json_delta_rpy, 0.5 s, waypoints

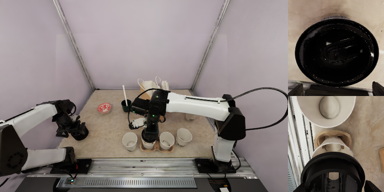R 118 -33 173, 2 10 -99, 100 -1 2, 76. L 153 433 88, -4 0 -100, 22 -98 0, 94. Camera -155 -4 663, 77 0 -64, 0 -100 0

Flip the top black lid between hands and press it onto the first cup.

{"right": {"position": {"x": -0.2, "y": 4.1, "z": -24.1}, "rotation": {"roll": -0.3, "pitch": -0.9, "yaw": -0.1}, "grip": 0.70}, "left": {"position": {"x": 24.2, "y": 5.3, "z": -10.5}, "rotation": {"roll": -0.4, "pitch": -1.9, "yaw": 0.1}, "grip": 1.00}}
